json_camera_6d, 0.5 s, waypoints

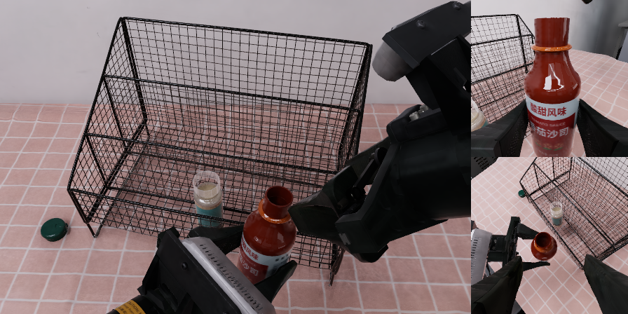R 78 26 305, -50 23 83, 71 -44 55, 69. L 29 97 396, 73 -32 61, 66 58 -49, 50. Camera 510, -2 -69 -73
{"right": {"position": [0.078, 0.026, 0.305], "rotation": [-0.490, -0.870, -0.055, 0.711, -0.435, 0.552], "gripper": 0.069}, "left": {"position": [0.029, 0.097, 0.396], "rotation": [0.195, -0.755, -0.627, 0.656, 0.575, -0.489], "gripper": 0.050}}

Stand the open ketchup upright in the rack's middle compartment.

{"right": {"position": [0.068, 0.025, 0.296], "rotation": [-0.466, -0.881, -0.080, 0.706, -0.425, 0.567], "gripper": 0.070}, "left": {"position": [0.029, 0.097, 0.396], "rotation": [0.197, -0.754, -0.626, 0.656, 0.576, -0.488], "gripper": 0.009}}
